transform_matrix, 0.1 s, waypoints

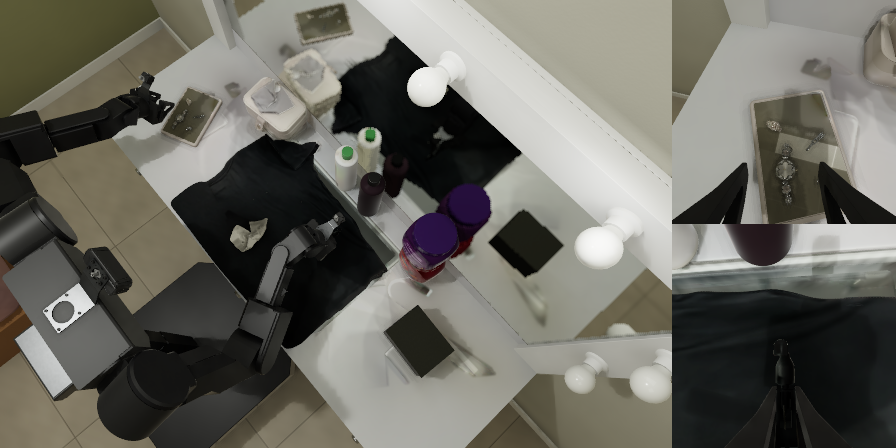R 516 -109 64, 49 -5 -87, -8 -100 1, 13. L 408 532 132, 72 19 -67, 25 -97 -1, 52. Camera 301 -384 1367, 19 22 -96, 75 -66 0
right matrix: 0.867 -0.084 0.492 0.516 -0.069 -0.996 -0.048 -0.109 0.494 0.008 -0.869 0.064; gripper: 0.013
left matrix: 0.650 0.253 0.717 0.408 0.164 -0.967 0.193 0.532 0.742 -0.008 -0.670 0.132; gripper: 0.052

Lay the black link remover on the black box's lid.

right matrix: 0.866 -0.094 0.491 0.511 -0.078 -0.995 -0.054 -0.228 0.494 0.009 -0.869 0.131; gripper: 0.000
left matrix: 0.645 0.248 0.723 0.408 0.163 -0.969 0.186 0.532 0.746 -0.002 -0.666 0.131
